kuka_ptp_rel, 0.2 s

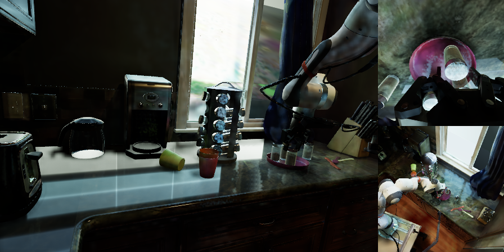R joints -29 27 -6 -114 10 152 -20, 538 -379 88, 17 -8 -98, 39 92 -1, 59. Camera 80 583 349, 77 -60 -19, -60 -80 7

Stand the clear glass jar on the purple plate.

PTP_REL {A1 0.16, A2 -2.18, A3 -1.06, A4 1.88, A5 -0.68, A6 -4.03, A7 1.83}
GRIP(67.8)
